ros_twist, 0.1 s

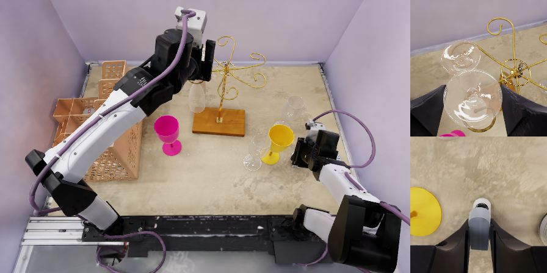R 257 -344 28, 64 -1 -77, -12 -99 -8, 23. L 393 32 383, 91 -27 -31, -29 -96 0, 70. Camera -112 9 859, 48 0 -88, 0 -100 0

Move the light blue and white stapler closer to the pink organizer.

right_twist: {linear: {x: -0.038, y: -0.006, z: 0.099}, angular: {x: 0.00, y: 0.04, z: 0.00}}
right_gripper: {position: 0.009}
left_twist: {linear: {x: -0.024, y: 0.030, z: -0.004}, angular: {x: 0.00, y: 0.00, z: 0.00}}
left_gripper: {position: 0.053}
